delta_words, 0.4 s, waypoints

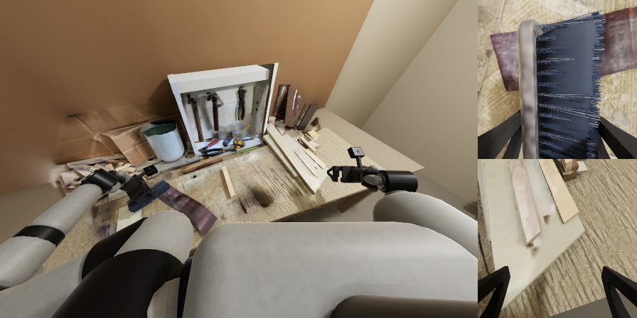R 458 491 386, -1 71 70, 100 1 1, 89. L -423 557 322, 19 96 21, 74 0 -67, 58. Base. Camera 646, -1 72 70, 100 1 0

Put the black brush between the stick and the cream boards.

R right 0 tipaway 0 open 1 L right 0 tipaway 0 close 11 B506487478
